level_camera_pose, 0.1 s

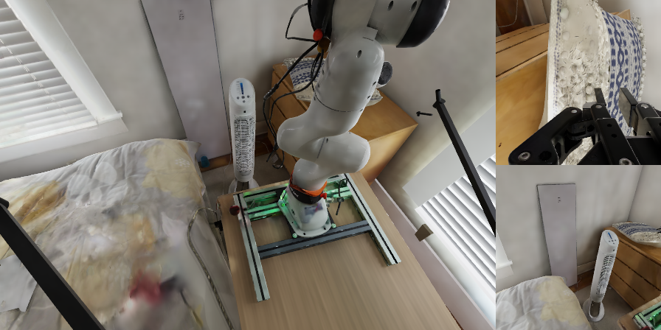R 376 637 909, -17 64 75, -2 -76 65, 22. Camera 958, 0 81 58, 100 0 0
R594659477483564575498424565022

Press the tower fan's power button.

R590652472489567573502427568001
